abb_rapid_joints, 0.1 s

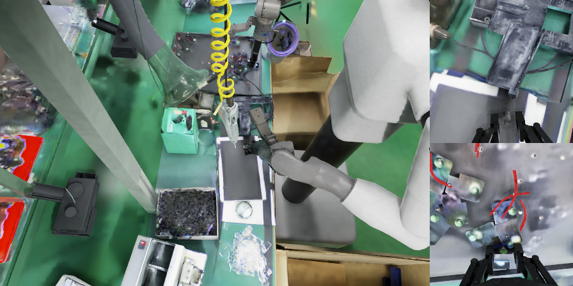R joints -12 68 -23 -104 104 50 -41, 269 -379 10, 8 -1 -100, -6 -100 0, 25. L joints 18 17 26 -113 29 40 -48, 269 7 16, 26 -56 -79, -91 -42 -1, 22. Camera 364 460 893, 3 -46 -89, -100 -7 0
T_ROB_R: MoveAbsJ [-11.6,68.4,-23.0,-104.0,104.4,50.2,-40.5], vmax, fine, tool0;
T_ROB_R: g_MoveTo 25.0;
T_ROB_L: MoveAbsJ [17.7,16.7,26.1,-112.7,29.1,40.1,-48.1], vmax, fine, tool0;
T_ROB_L: g_MoveTo 21.8;

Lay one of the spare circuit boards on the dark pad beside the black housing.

T_ROB_R: MoveAbsJ [-11.0,68.7,-23.8,-104.0,104.6,49.9,-40.4], vmax, fine, tool0;
T_ROB_R: g_MoveTo 0.0;
T_ROB_L: g_MoveTo 22.5;
